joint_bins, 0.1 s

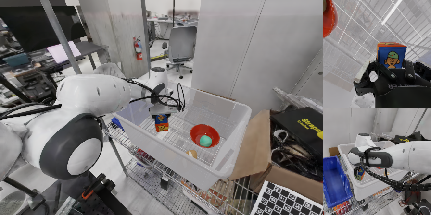R joints 11 73 0 -48 0 122 -34, 777 149 57, 2 1 -100, -70 72 -1, 72. Camera 328 -232 671, 58 48 -65, 61 -79 -4

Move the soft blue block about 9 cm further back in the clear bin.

128 128 128 127 128 128 128 92
